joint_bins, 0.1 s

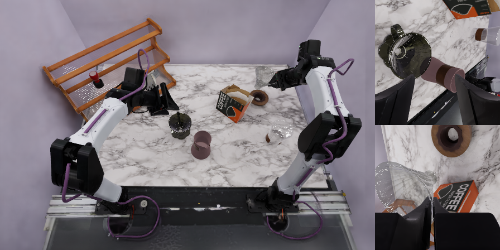R joints -11 107 105 -57 -6 68, 458 -334 196, 50 3 -86, -84 -21 -50, 5. L joints -15 89 71 -31 35 -31, 338 101 188, 38 -69 -62, -12 -70 70, 59. Camera -112 44 852, 49 -1 -87, -1 -100 0

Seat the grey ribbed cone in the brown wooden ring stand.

129 128 120 136 133 126 0 128 134 134 121 122 136 170
